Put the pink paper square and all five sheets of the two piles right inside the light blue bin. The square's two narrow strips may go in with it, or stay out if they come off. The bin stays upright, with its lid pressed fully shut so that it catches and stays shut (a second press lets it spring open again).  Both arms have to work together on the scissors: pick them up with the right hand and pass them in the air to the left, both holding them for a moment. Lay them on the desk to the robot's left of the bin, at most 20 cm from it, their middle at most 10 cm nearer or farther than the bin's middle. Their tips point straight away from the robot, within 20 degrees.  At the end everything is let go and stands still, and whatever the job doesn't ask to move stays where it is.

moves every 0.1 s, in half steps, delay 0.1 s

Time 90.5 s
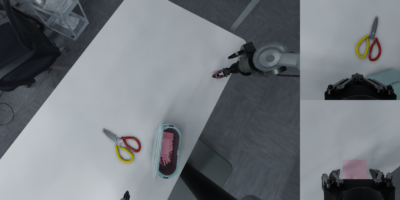C578 R596691326490598520591501541078e672568277 L483650199503596527535474590000e468570089

R501508502
R498506501
R498506501
R500506500
R500500500
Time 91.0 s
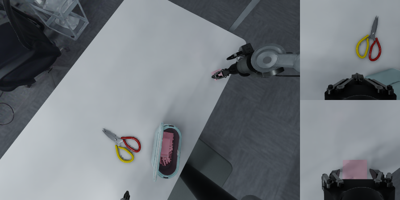C578 R596693326491598520591500542078e670566279 L483650199503596527535474590000e468570089

R500500500
hold
hold
R500500500500500500492
R500498500500500500493
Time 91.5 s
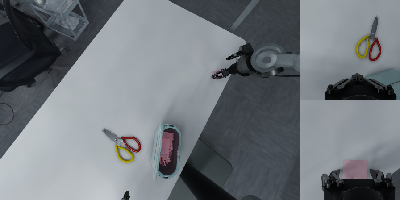C578 R596693326491598519591500542077e670566279 L483650199503596527535474590000e468570089

R500500500500500500473
R501500502500500500477
R503502500500500500483
R504502499500500500490
R504502499500500500490
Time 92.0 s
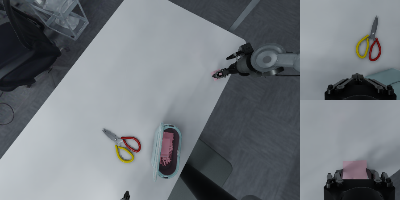C578 R595692326490598520591501542060e670566279 L483650199503596527535474590000e468570089

R504502499500502500490
R504468499
R504434499
R490444502
R488476504e509502491
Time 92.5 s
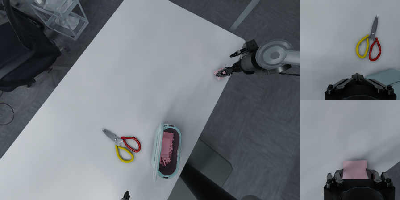C578 R597686326492598519591499542060e674569274 L483650199503596527535474590000e468570089

R497496500e500492503
hold
R496498498
R494498499
R496498501
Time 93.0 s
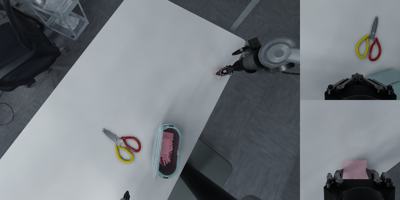C578 R596684326491598520591501541060e675569273 L483650199503596527535474590000e468570089

hold
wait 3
R484492477500490500490
R467482457500482500490
R457478445500478500490
R458478447500480500490e492486510
